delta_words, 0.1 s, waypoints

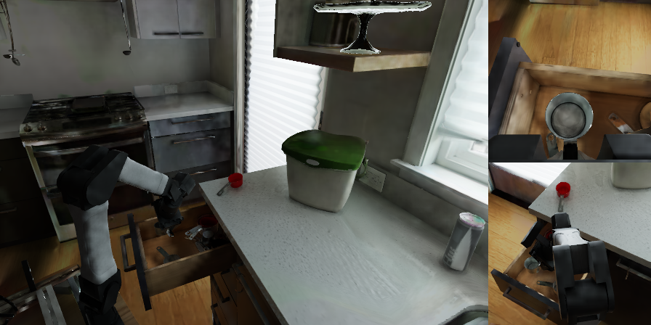R -262 653 789, -36 78 51, 84 4 54, 15. Camera 603, 0 44 90, 100 -1 0

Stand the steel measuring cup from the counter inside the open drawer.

R right 7 up 12 away 19 tipaway 4 ccw 5 tipright 3 close 15
